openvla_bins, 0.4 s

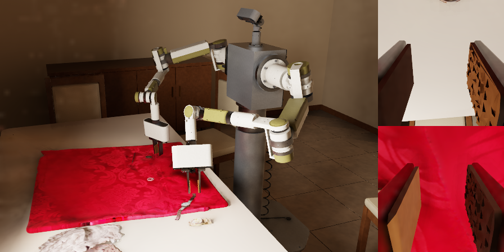R -157 132 2053, 4 91 42, 77 24 -59, 25. L 20 238 1495, 5 98 -17, 100 -4 8, 30. Camera 867, 0 -94 -34

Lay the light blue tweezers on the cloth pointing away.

195 129 124 143 84 99 72 128 128 128 128 128 128 89
